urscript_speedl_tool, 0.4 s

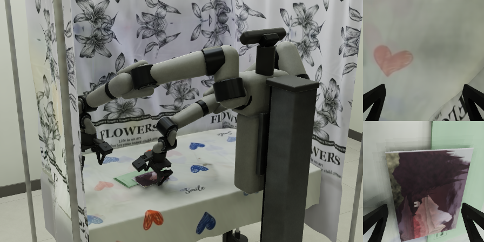R -111 797 1699, -22 94 26, -62 -34 71, 89. L -337 710 1602, 0 100 0, -65 0 -76, 89. Camera 824, 0 32 95, 100 0 0

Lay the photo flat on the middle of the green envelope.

speedl(in_tool([0.000, 0.063, 0.015, -0.01, 0.00, -0.01]), a=5) # right
rq_move(1) # right
speedl(in_tool([0.000, 0.000, 0.000, 0.00, 0.00, 0.00]), a=5) # left
rq_move(0) # left
